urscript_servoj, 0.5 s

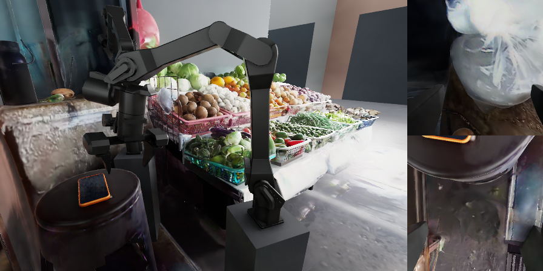R joints 62 95 77 -60 0 40, -191 -21 115, -12 18 -98, 99 -10 -14, 86. L joints 116 65 106 -84 -1 72, 63 530 385, 20 70 -69, 11 -71 -69, 65. Camera -388 -464 343, 70 64 -32, 67 -74 -1
servoj([1.0827, 1.6557, 1.3478, -1.0428, 0.0005, 0.6953]) # right
rq_move(0) # right
servoj([2.0292, 1.1335, 1.8463, -1.4714, -0.0091, 1.2538]) # left
rq_move(62) # left

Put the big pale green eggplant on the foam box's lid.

servoj([1.3612, 1.1545, 1.8735, -1.4705, 0.0007, 0.6099]) # left
rq_move(40) # left
